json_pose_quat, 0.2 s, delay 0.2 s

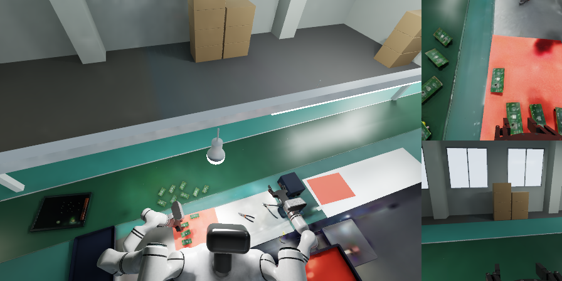R 419 -334 226, 93 24 -28, 25 -97 0, 64. L 236 208 55, 15 -35 -92, -92 -40 0, 36. Camera -78 63 1262, 62 -1 -78, 3 -100 3
{"right": {"position": [0.419, -0.334, 0.226], "rotation": [0.079, -0.793, -0.101, -0.595], "gripper": 0.064}, "left": {"position": [0.236, 0.208, 0.055], "rotation": [0.106, 0.820, -0.539, 0.162], "gripper": 0.036}}

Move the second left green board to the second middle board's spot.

{"left": {"position": [0.238, 0.203, 0.040], "rotation": [0.106, 0.819, -0.539, 0.163], "gripper": 0.037}}
